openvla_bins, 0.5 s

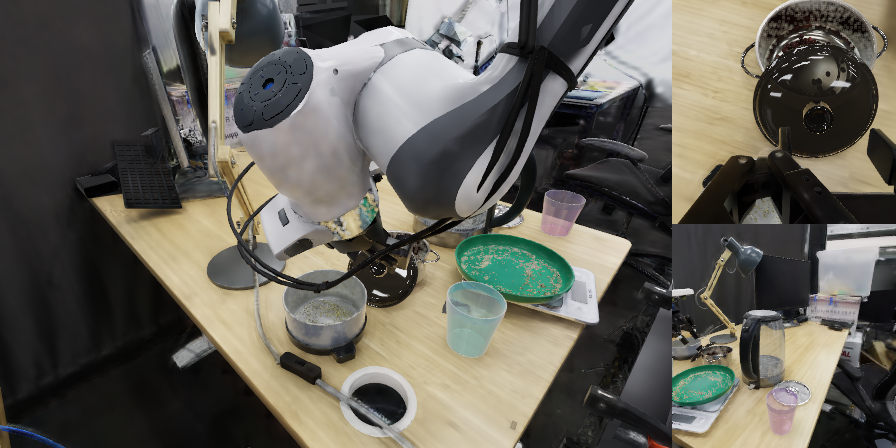R 57 54 541, 30 44 85, 88 22 -43, 60. Camera 406, -2 -87 -49

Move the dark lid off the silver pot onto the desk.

131 133 137 128 128 128 174
